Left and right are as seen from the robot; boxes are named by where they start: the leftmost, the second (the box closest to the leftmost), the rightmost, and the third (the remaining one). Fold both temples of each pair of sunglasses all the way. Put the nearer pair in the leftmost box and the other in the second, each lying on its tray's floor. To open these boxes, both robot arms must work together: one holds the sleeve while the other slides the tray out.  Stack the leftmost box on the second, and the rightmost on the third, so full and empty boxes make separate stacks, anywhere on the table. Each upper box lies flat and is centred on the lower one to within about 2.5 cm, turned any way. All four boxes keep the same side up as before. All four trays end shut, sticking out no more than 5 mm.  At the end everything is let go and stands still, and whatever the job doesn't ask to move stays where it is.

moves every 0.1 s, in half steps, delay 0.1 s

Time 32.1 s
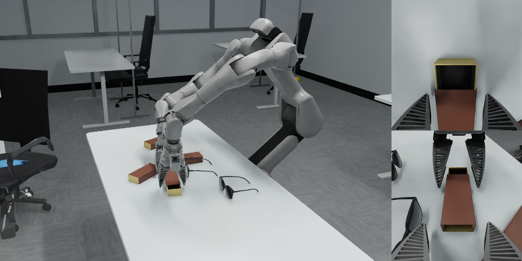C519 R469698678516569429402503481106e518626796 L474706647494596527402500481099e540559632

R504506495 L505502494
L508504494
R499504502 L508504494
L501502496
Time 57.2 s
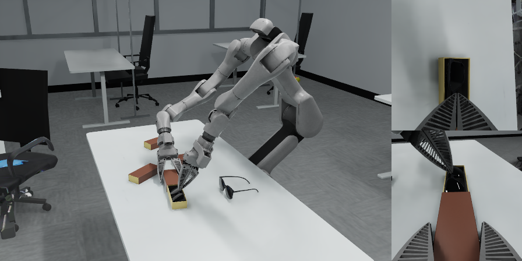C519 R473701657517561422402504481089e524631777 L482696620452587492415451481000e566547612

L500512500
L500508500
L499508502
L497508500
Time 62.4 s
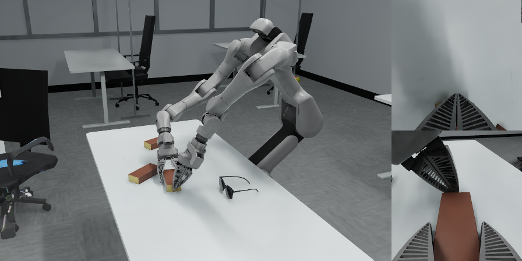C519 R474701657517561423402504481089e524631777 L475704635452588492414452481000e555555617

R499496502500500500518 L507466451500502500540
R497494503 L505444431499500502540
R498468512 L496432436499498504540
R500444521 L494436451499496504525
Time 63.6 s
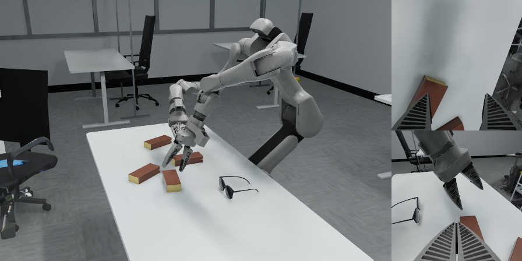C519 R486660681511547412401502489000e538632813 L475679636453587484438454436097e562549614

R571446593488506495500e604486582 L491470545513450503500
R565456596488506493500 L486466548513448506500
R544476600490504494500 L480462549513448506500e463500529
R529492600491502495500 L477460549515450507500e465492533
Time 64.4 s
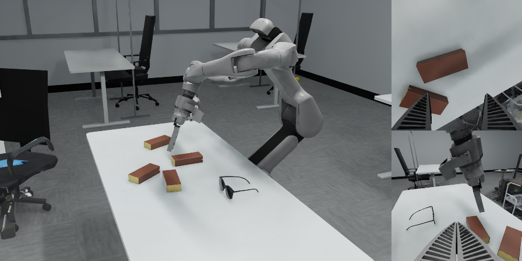C519 R496645714505534406400504496000e567626835 L472666657465590473503472404097e547549626

R504500501 L458532551516450506500e448502566
R503498500 L437534547514450509500
Re495492509 L440550549513450506500
Re494490510 L448560550515448504500
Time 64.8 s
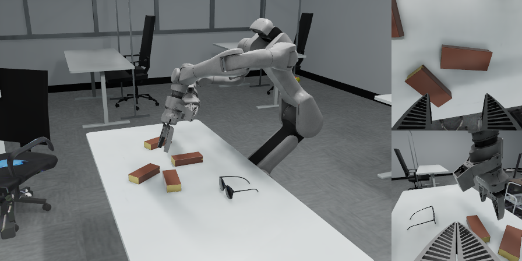C519 R496645715505533406400505496000e568625835 L463672668472592472539484409097e537551639

L449562551516448506500e457538589
L451562553516450506500e462534598
L443544546513456506500
L453544544512460505500
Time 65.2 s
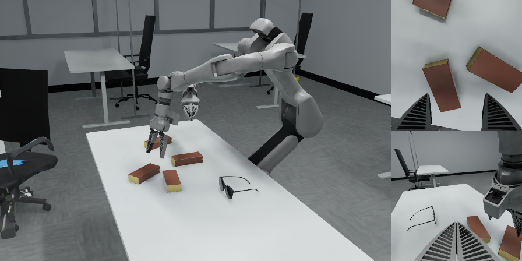C519 R496645715505533406400505496000e567625836 L453684678479594473570495429097e529560655

L471536531509472502500
L485526521504484501500e492508556
L491512508502492501500e496496536
L485492503
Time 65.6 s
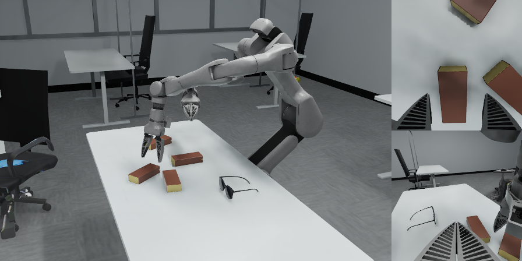C519 R496645715505533406400505496000e567624836 L449691684483595475582499442097e527566667

L491492498
L495496496
L495496496
L495496496
L495498496
L497498497
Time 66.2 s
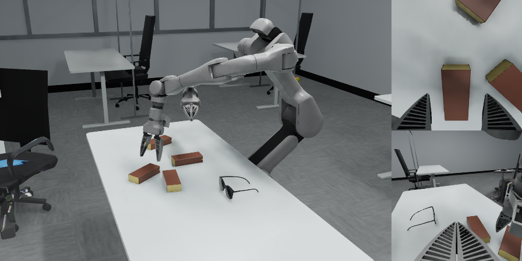C519 R496645715505533406400505496000e567624836 L447690684482595475582500443097e527565669

hold
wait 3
L495540496
L491580495
L500590497
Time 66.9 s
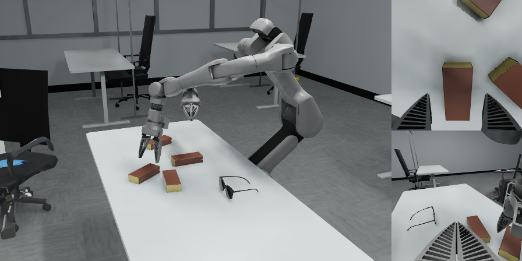C519 R496645715505533406400505496000e567624836 L445694683481595474582501443097e527567671

L504576501
L504548501
L505528504
L503512503500502500460
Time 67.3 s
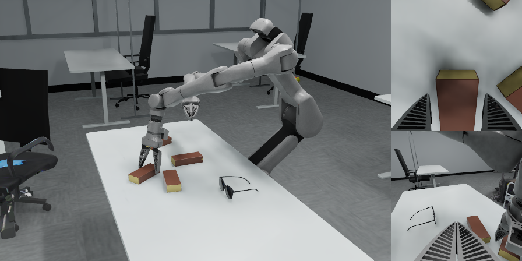C519 R496645715505533406400505496000e567624836 L445706683482595475582501443097e528577679

L503506503500502500460
L500502497500500500477e501500508
L498502496500498500481e501500511
L500500497500500500481
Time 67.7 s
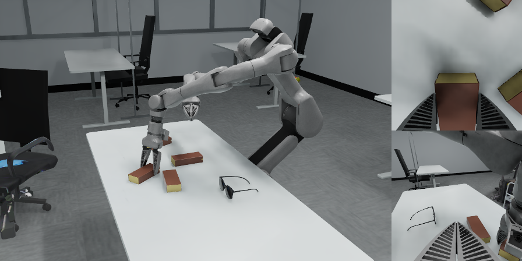C519 R496645715505533406400505496000e567624836 L445707683482595475582501442074e528577680

L502502501498500499482
hold
L503502503e500500497
L503502500e498498490
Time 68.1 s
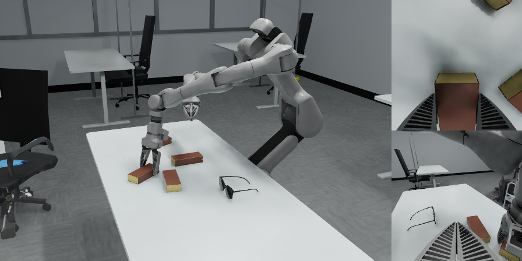C519 R497645715505533406400505496000e567624836 L445707683482595475582500442074e528578682

L504504495
hold
hold
hold
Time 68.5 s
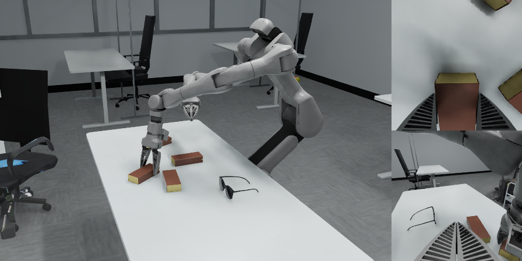C519 R497645715505533406400505496000e567624836 L445707683482595475582500443074e528578681

L502486501
L500470500
L497444497500504503490
L498426496502510504490
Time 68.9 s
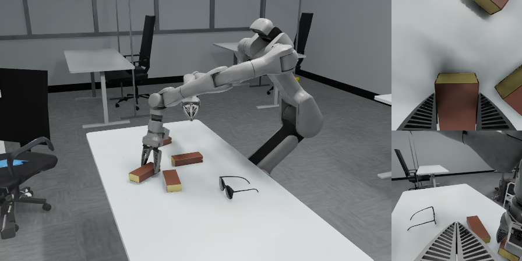C519 R497645715505533406400505496000e567624836 L447704683482595474581499442074e528575676

L503432490503522505490
L510444485502532507490
L515464482501542508490e517432418
L520476485502548510490e522438424
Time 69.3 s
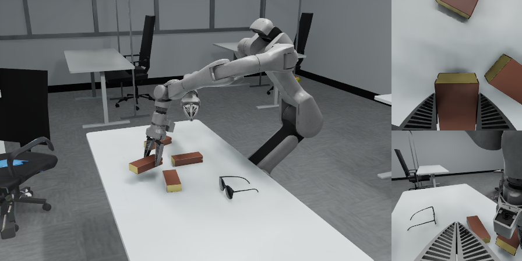C519 R497645715505533406400505496000e567624836 L449695682475595480569502427074e528564659

R501510496 L519476490504550511490
R501520493 L520480488502552510490
R496550486 L525482489504552508490
R494574476 L523482491504552508490
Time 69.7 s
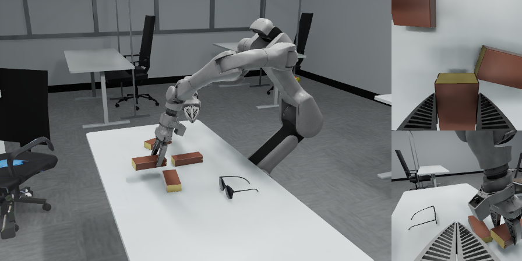C519 R498649714506533406400506496000e568625835 L454693680464593493537507407074e534555645

R491580474 L525482489502552510490
R489578475 L525482492502552510490e540480442
R489552483 L525482492504552508490e539484447
R486526488 L529488490505550507490
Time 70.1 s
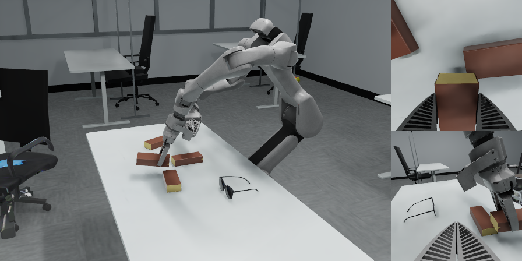C519 R498666709506533406400506496000e569629831 L459691679459591510498510400074e541549634

R490510494 L532488487502548507490
R491502498 L533484489501548508490
R493498499 L539484491504548508490
R496498499 L543484489504548508490
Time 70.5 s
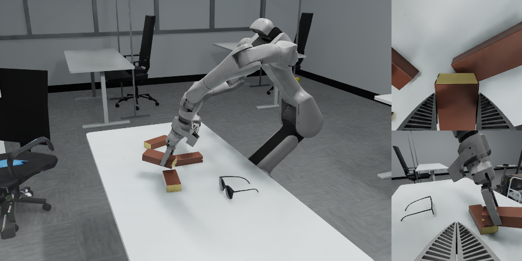C519 R498668708506533406400506496000e568630829 L467690677461588526462510408074e547546626

R496498499 L544484488504550508490
R496500499 L545482490504550508490
R496500499 L542480491504550511490e538500470
L542480493504550511490e536504470
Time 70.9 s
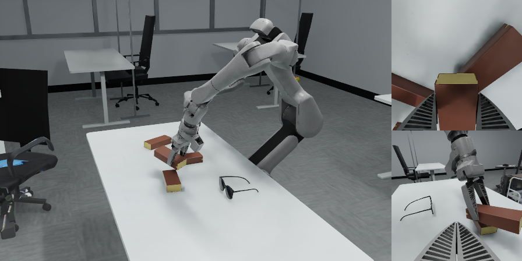C519 R497668708505533406400505496000e568631829 L477689675470586541430509429074e554545621

L546486492505550509490
L546486489504552508490
L542484488502550510490
L542484491504550511490
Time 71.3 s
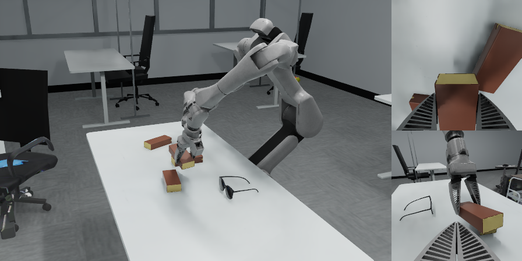C519 R497668708505533406400505496000e568631829 L489687674483584552408506460074e559546617

L540486492505546509490
L536490491504540508490
L526494493502528504490
L515496497500516503490
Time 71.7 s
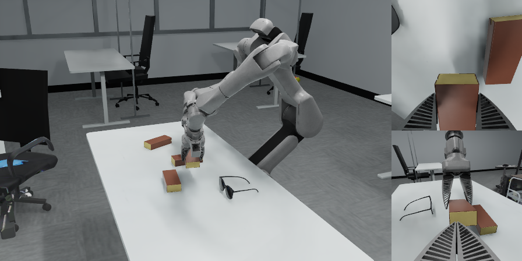C519 R497668708505533406400505496000e568631829 L497685672495582557401501490074e560547616

L507498498500508503490
hold
hold
hold
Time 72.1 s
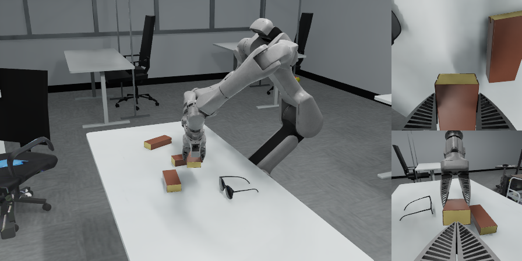C519 R497668708505533406400505496000e568631829 L498685672497582558400500495074e560547616

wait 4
R501506474502498501500
R502514447
R497512445
R494510454
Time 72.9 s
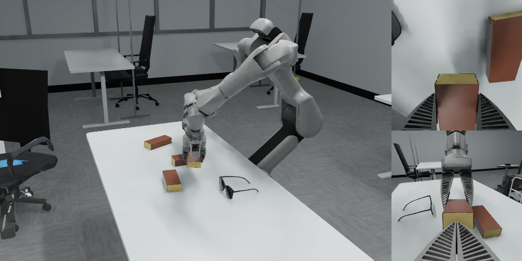C519 R498670701506534406400504495000e566633826 L498685672497582557400500495074e560547616

R495510459
R496510458
R496512458 Le491494508
R498512456 Le489492509
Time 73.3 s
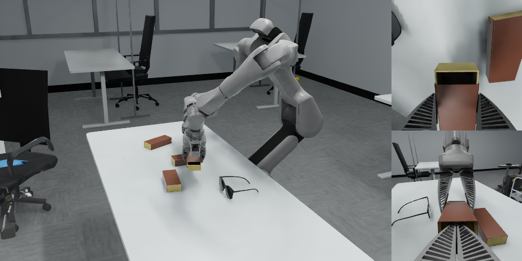C519 R498673692506534406400504495000e564636821 L499685672497582557400500495074e560547616

R496506476 L493496502
R495500493 L496498502
R494492532
R494484563
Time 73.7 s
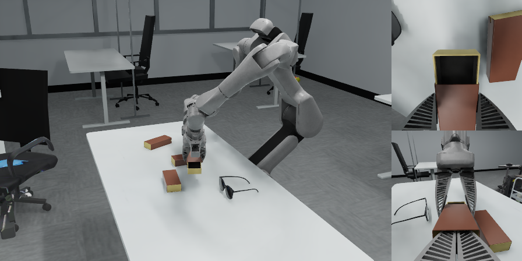C519 R498673688506534406400504495000e563637819 L498685672497582558400500495074e559547617

R503480578
R508482577
R510512547510498498540 L501526498488500498490
R510540519520498498540 L501552498477500499490
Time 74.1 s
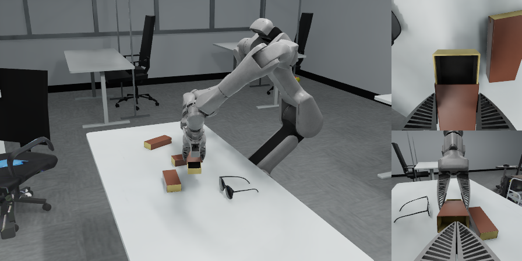C519 R496670702505535406400503496006e565633826 L498685672497583556400500495074e558546618

R505550507526500501540 L506562500473502498490
R499546504524500502540 L507562498471502497490
R499546504526500501540 L507566498471502497490
R498546506526502501540 L507566501471502497490
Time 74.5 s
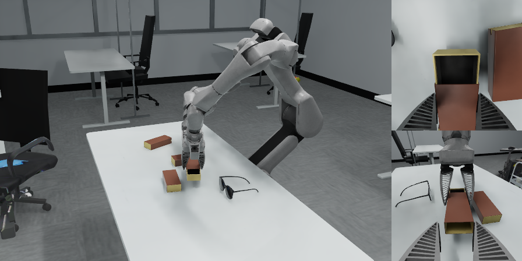C519 R498679703506550413400504496069e562631828 L497697670497592540400499494074e551545623

R496542505524502502531 L507552504484502497490
R496544505524500502516 L509538505
R493542505524500502505 L506524500
R491540505524502502500 L504512501
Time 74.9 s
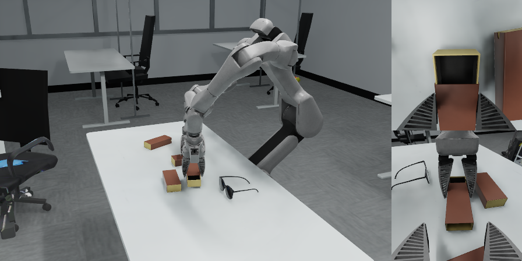C519 R498689704505564423400504497106e557632826 L498706670499595531400500495074e545548629

R494536476514502502500 L502506501500502500527
R494532445 L502504501500502500527
R495532431 L502504501500500500521
R494530430
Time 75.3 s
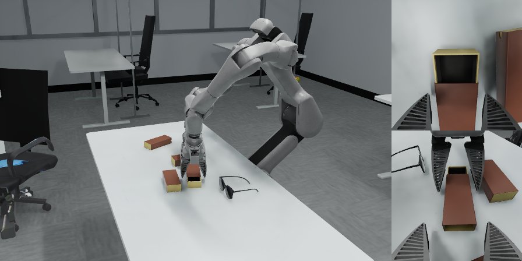C519 R499698697505571429400504497106e552634819 L498707670499595531400500495097e545549628

R493518455 L506502440
R493506481 L508502379
R497504495500500500460 L500498403
R500502500500500500460 L495496462
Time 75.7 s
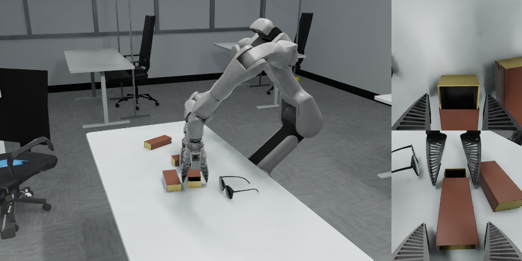C519 R498702689504570429400503498097e551637812 L500708657499595531400501496099e548550625

R500500500500500500467 L499498492500500500460
R500500500500500500472 L502500494498500499460
R500500500500500500473 L501500496500500500475
R500500500500500500473 L501500496500500500485
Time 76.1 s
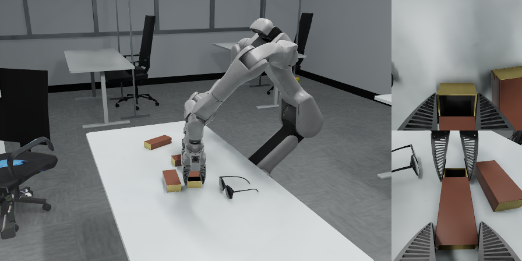C519 R498702689504570429400503498082e550637812 L499707654499595531400500495070e549550624

L503500497500500500485
L501500498500500500485
R502498501 L503498466
L504498433
L504498417
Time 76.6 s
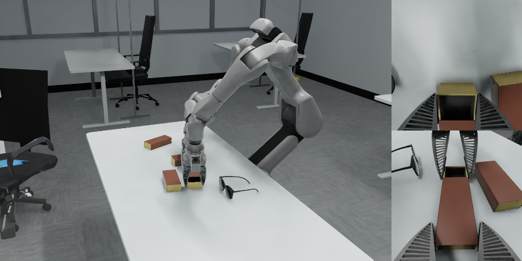C519 R498702689504570429400503497082e550637812 L499707650499595531400500495070e550551623

L504498417
L504500420
L504500420
L503500440
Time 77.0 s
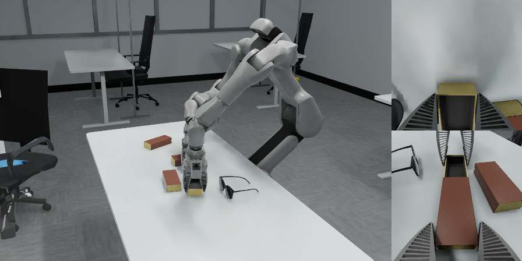C519 R498701689504570429400503497082e550637812 L500707633499595531400500495070e553553619

L505502460
L502502478
L502504478
R499504502501500498527 L502504478496498499530
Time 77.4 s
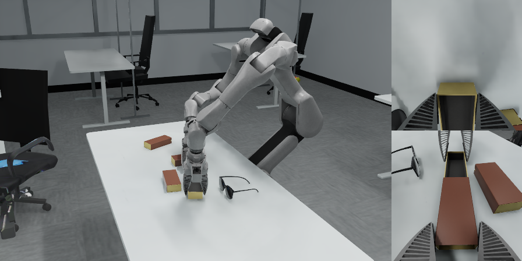C519 R498701689504570429400503497082e550637812 L500706628498594533400500496070e554556618

R500506503501500498527 L502504478496498499530
R499504502500500500522 L502502486498500499521
hold
hold
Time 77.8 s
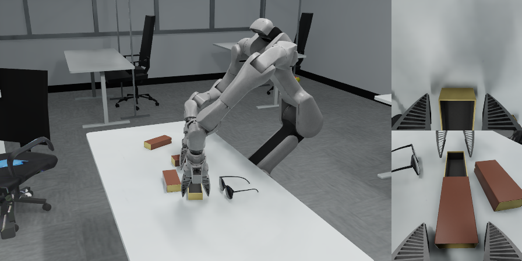C519 R498702689504571429400504497106e550637812 L501707624499595531400500495098e554556618

L499502504
hold
hold
hold
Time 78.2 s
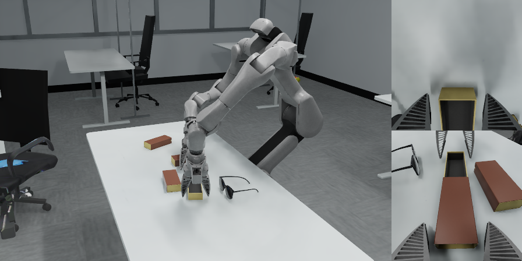C519 R498702689504570429400503497106e550637812 L501707625499595531400501496099e554556618

hold
R500486500 L500486500
R500474500 L500472500
R505448497497502500500 L501444493497494500500
R511426493493502502500 L502422488493492499500
R534422484484502510460 L504406485489484501460
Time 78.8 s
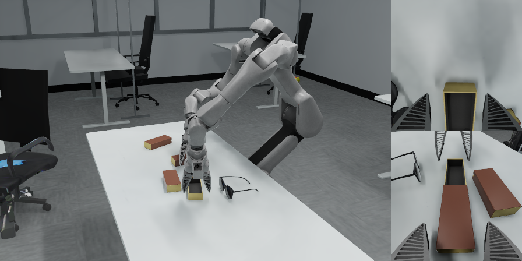C519 R498694688503569428400502498106e551637814 L502700624500595530400502494099e557550617

R552424476477504515460 L511402483484478500460
R578434463467506517460 L534424497484476500460
R582442459461506522460 L553448508484476500479e586444478
R584458450459506521460 L578476529487480500488e595472470
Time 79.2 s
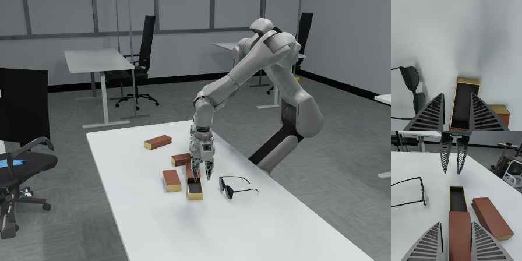C519 R507678682491553416401488503042e565636819 L510686623498598520402503479040e569534615

R574466442461506522470 L593496544489484501500
R554480441466506519486 L588504548492486501500
R533488442469504516500 L570500541493490502500e573516478
R515496458477504512500 L549500528496494502500e560526478
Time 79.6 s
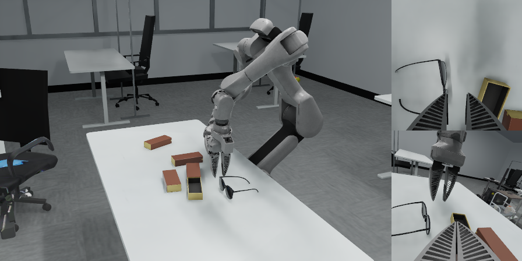C519 R519671671481527406404474512000e583635821 L528686630497599512405501469033e584531611

R503496471485502508500 L532500521499494502500
R500496484493500505500 L511498509
R498496493
R500496497
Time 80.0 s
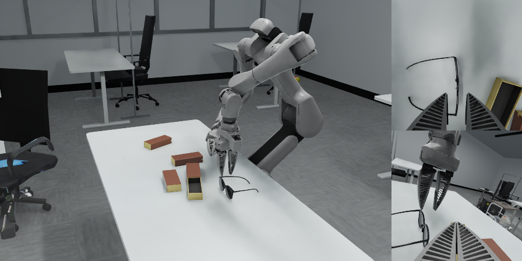C519 R520671666479518404406471516000e585636817 L534686633497599511406501466033e591534608

R500496497
hold
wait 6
L500534500
L499566502500496500500
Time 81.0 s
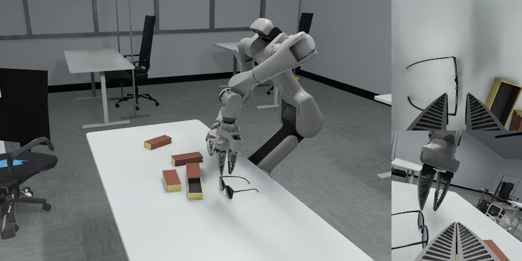C519 R520671666479517404406471515000e585637817 L533686633496599510406499466033e590535608

L513578503
L520572504
L515550504e488542493
L513532506e499534492
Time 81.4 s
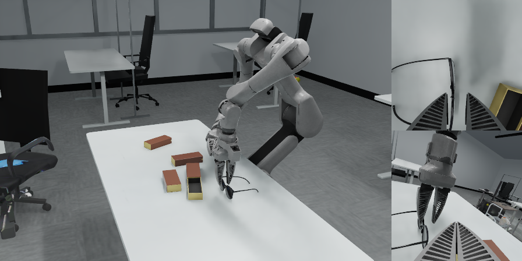C519 R520671666479517404406471515000e585637817 L532698633495599510407499464033e584542607

L516522503501500496489
L510512501500500497489
L506506500501500498473
L503502500500500500479
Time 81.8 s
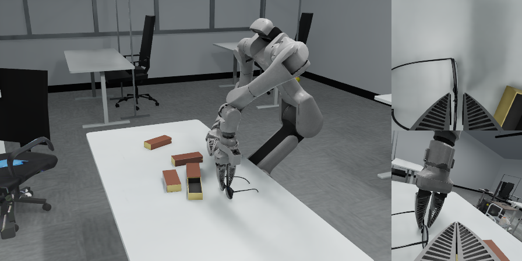C519 R520671666479517404406471515000e585637817 L533702633496599510407500464013e584546606

L502502501500500500496
hold
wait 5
L500486500
L498470499
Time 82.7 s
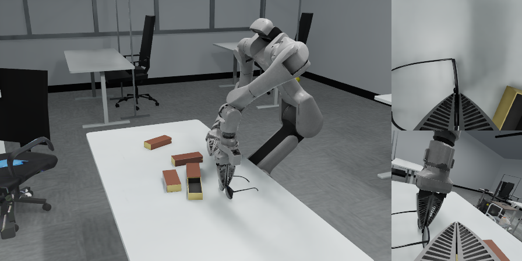C519 R520671666479517404406471515000e585637817 L534701633496599510407500464005e585545606

L467450493503492503496
L439440488505484507496
L406450481509472511496e503494500
L383464478514464512496
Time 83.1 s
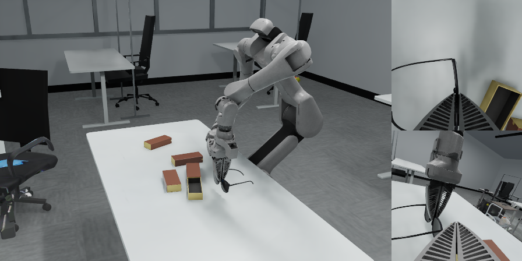C519 R520671666479517404406471515000e585637817 L525692632492599513410499457005e587543606

L388484487515460510496
L395492501515458510496
L411496522517456511496
L421498538517452514496
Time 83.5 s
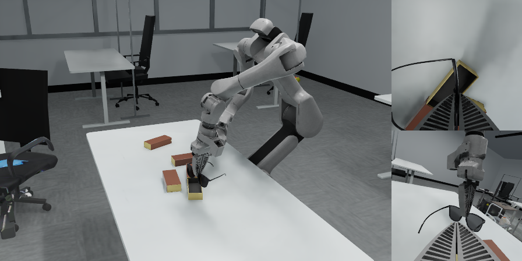C519 R520671666479517404406471515000e585637817 L500685632477595520427497432005e582544607

R501514496 L432500550518452513496
R501528490 L438500550517454511496
R501550480 L451502540514466509496
R500564472 L466502534510478506496
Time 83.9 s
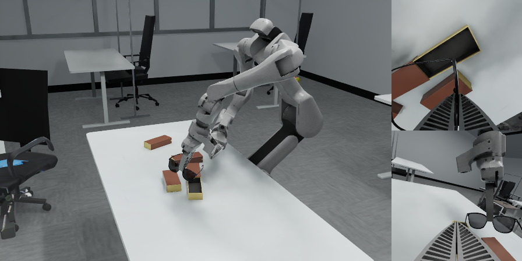C519 R521676664479518404406471515000e584638814 L484684641461590521454501411004e579548607

R496554476 L482502519505488504496
R494536482 L494502508
R498514490 L499500507
R498500496 L498498506
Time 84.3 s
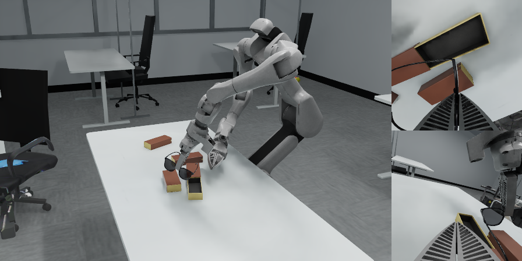C519 R521686660479518404406471515000e583640808 L481684644457588520461502408004e577549607

R498496499 L498498506
R498496499 L499498504
R498496499
R500496500
